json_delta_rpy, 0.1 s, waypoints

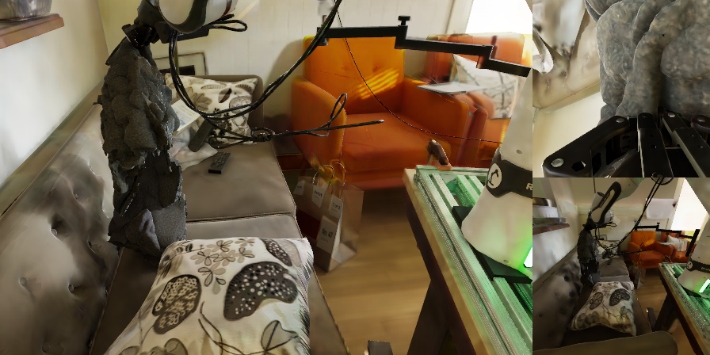R 762 -424 568, 61 -33 -72, 47 88 -1, 6. Camera 331 483 736, 10 -86 -49, -99 -11 0

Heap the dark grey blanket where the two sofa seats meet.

{"arm": {"position": {"x": -4.3, "y": -50.8, "z": -20.0}, "rotation": {"roll": 0.4, "pitch": 0.3, "yaw": -0.3}, "grip": 0.00}}
